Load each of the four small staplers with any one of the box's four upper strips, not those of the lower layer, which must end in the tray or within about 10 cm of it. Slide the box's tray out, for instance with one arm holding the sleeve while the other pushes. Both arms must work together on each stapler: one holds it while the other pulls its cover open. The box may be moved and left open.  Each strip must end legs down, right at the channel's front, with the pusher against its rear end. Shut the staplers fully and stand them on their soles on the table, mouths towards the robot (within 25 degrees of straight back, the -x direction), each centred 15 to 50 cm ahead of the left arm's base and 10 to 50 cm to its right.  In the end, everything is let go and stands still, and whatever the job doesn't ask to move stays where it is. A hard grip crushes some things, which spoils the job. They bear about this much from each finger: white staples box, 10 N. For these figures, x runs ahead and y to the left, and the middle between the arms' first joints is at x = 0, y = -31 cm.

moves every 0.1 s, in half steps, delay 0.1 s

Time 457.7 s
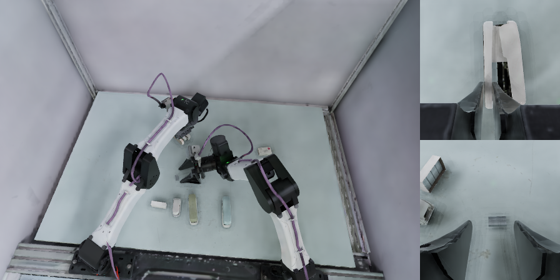C557 R474725357403520483482498598050 L468722400456583535571507570009

L500496498
L500494500
L500492502
L500490502
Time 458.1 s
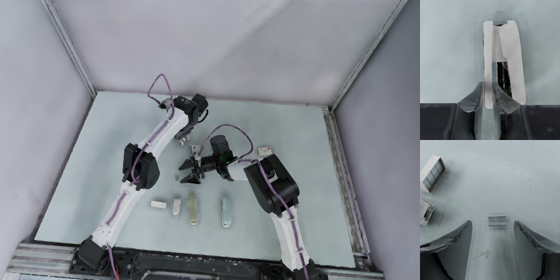C557 R474725357403520483482498598050 L467722400456583535571508570009

L502490502
L502490502
L502488504
L502488504
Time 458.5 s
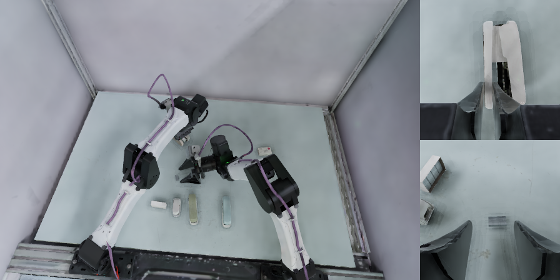C557 R474725357403520483482498598050 L467723400456583534571509570009

L502488504
R490508501498498500500 L502488504
R484514503498496500500 L502488504
R482516503 L502490502
R482522503 L502490502
R486536499494496496500 L500492502
R488546497494496496500 L500492502
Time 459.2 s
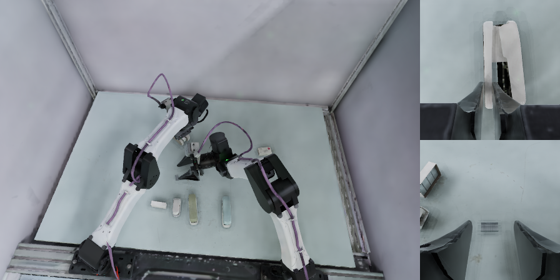C557 R472722359403518483482494598050 L467722400456583535571508570009

R488548495494496496500 L502492502
R489548491494496496500 L502494500
R487548489494496496500
R487546489494496496500 L498504496
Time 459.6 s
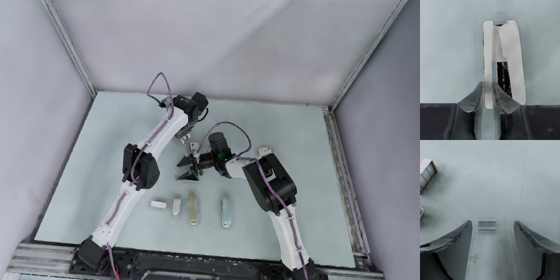C557 R472724360403519483481495598050 L468721401457582536571506570009

R487544489494496496500 L498504496
R489540489496496498500 L498504496
R491536488496496498500 L498504496
R491532490 L498508496
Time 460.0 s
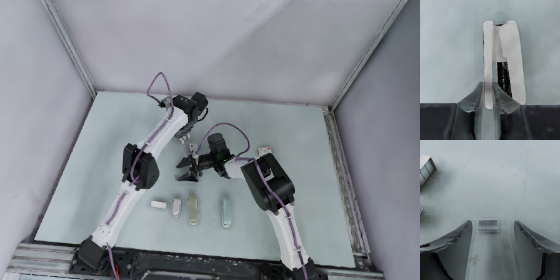C557 R471726360404519482481496598050 L468720401457583536571506570009

R491530490 L498508496
R491530490 L500504500
R491530490 L502500504
R491528490 L504498506
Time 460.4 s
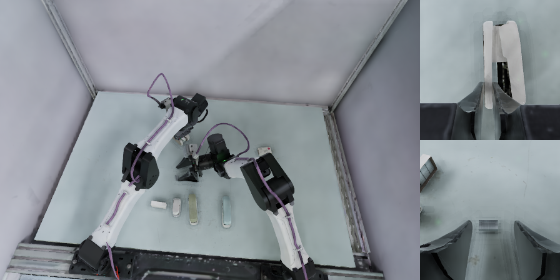C557 R471727359404519481480497598050 L467721400456583535571508570009

R494518494 L502500504
R496502500 L502500504
L502500504
L504500504
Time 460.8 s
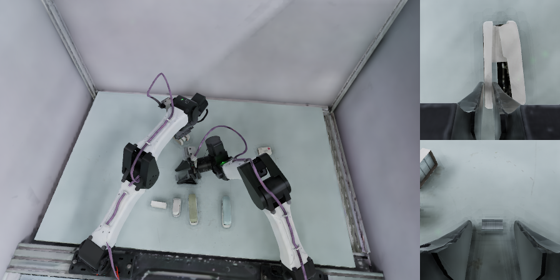C557 R470730358404519480479498598050 L467721400456583535571508570009

hold
hold
L498510496
L496516494
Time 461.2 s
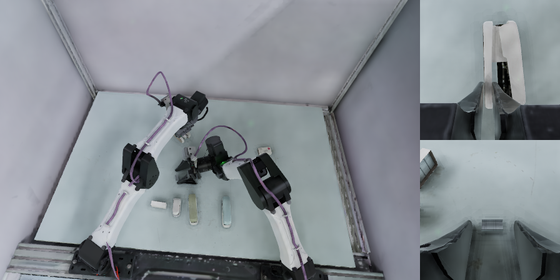C557 R470730358404519480479498598050 L468719401457582537571505571009

L496516492
R500500500 L496514494
R498500500 L498514494
L498508496
L500508498
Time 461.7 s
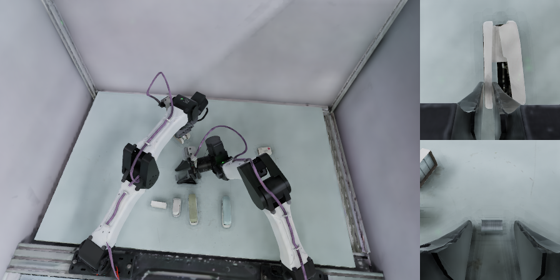C557 R470730358404519480479498598050 L468720401457582537571506570009

R500502498500502498460 L500508498
R500502498498502498460 L498508496
R500502498498502498461 L498508498
R500502500498502498478 L498508498
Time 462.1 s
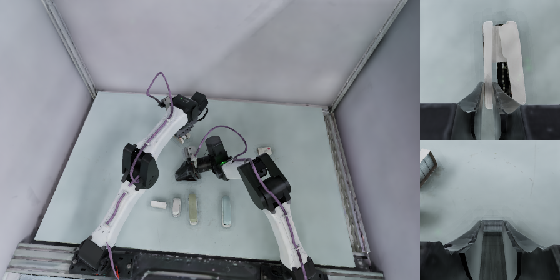C557 R470730358404519480479497598023 L468720401457582536571506570009

R500502500498502498478 L500508498
R502502500500502498478 L500506498
R504496500498502498490 L500506500
R508490498
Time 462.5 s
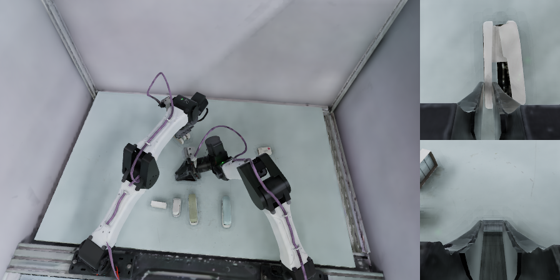C557 R470730358404519480479497598023 L468721401457583536571506570009

R508484498
R510478497
R512470499
R512462501
R512464503
R510466503
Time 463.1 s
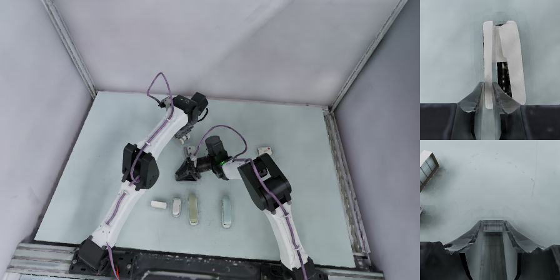C557 R470729358404520479479499598023 L468721401457583536571506570009

R508472502
R506474502
R506474502
R506474504
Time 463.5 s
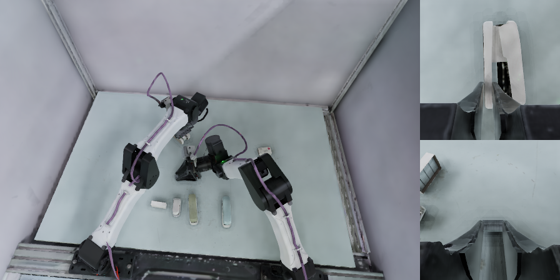C557 R470729358404520479479500598023 L467721400456583536571507570009

R506476502
R504482502
R506496500
R506508500
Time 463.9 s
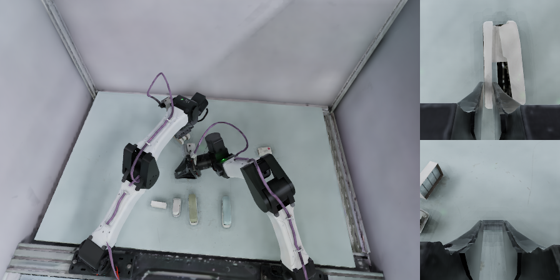C557 R470724358404519480479498598023 L467721400456583536571507570009

R506512498
R504508500
R500506498
R500506498
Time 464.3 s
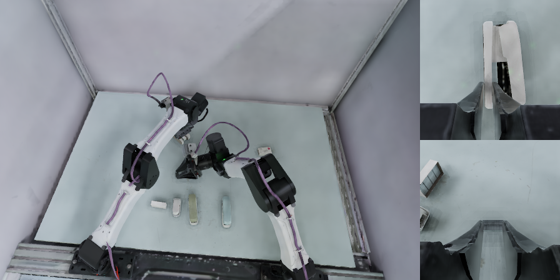C557 R471725358404520480479498598023 L467721400456583536571507570009

R498504498
R498504498
R498504498
R500504498
R500504498
R500504498
R500504498
R500504498
R506498500496502496490
R512490501494506492490
R531486510489516485490
R547478523489524481490
R570466538491534474490
R583458548490538470490
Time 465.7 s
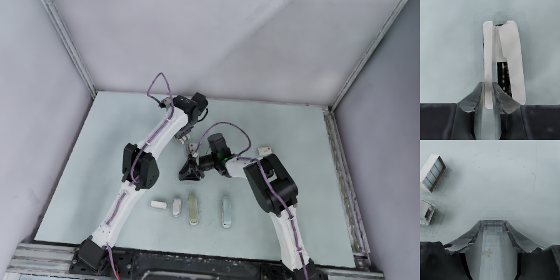C557 R475726358405525483484507599023 L467721400456583536571507570009

R591460547490540468490
R592468543488540467490
R576482530488534471490
R579486524488532469490
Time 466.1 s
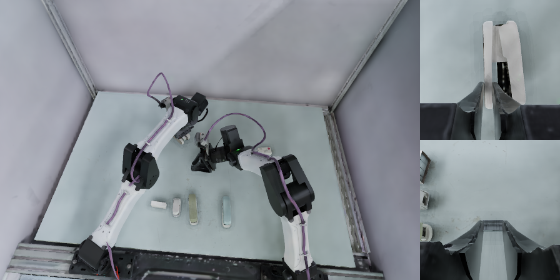C557 R487720365407536498503512599023 L467721400456583536571507570009

R583486524488534469490
R573482520491528472490
R581476526492530470490 L500494498
R585474525492530468490 L500488496
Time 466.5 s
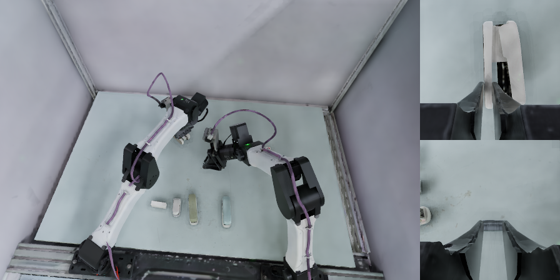C557 R498720368413548508519519596023 L467721400456583536571507570009

R571474524495526472490 L500486496
R579468526497528472490 L506478504506500496491
R585466525496528470490 L513470513512500493491
R575468522497524474490 L515470515514500493491
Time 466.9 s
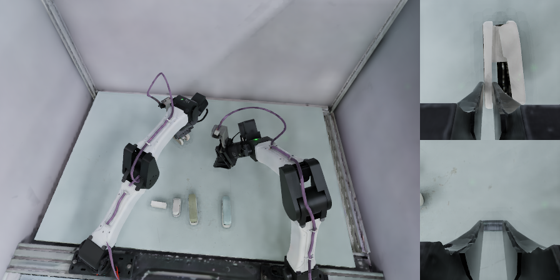C557 R509721369421560514533522592023 L467721400456583535571508570009

R583468524496524470490 L527460519519500489491
R589472519494526468490 L537454522527502485491
R579474514494522470490 L541446522529502484491
R587474511492524468490 L553422521539504478491
